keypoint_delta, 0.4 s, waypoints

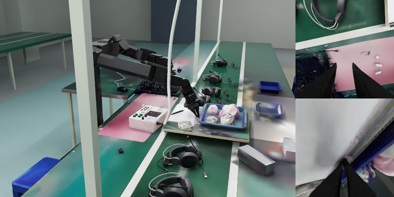R 316 733 1699, 42 88 -22, 90 -36 26, 10. L 182 654 2148, 23 96 -13, -50 0 -87, 40. Camera 812, 0 34 94, 100 0 0

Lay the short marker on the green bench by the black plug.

R487494504507498502496502499 L500500500502500503498500496
